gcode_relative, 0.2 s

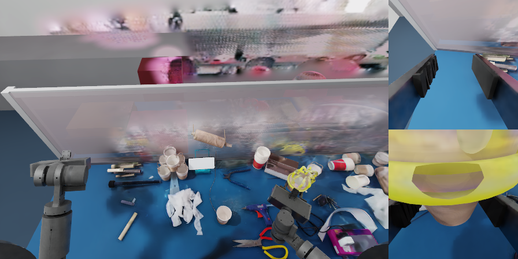R 509 -490 111, 79 -58 -19, -60 -80 -6, 64. L 521 527 301, 64 34 -69, 27 -94 -21, 43. Base. Camera 59 0 960, 71 1 -71, 0 -100 -1

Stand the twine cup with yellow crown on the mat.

T1 G91 G1 X-36.2 Y-23.6 Z-31.9 A-1.4 B2.5 C0.1 S63.6
T2 G91 G1 X0.0 Y0.0 Z0.0 A0.0 B0.0 C0.0 S42.4
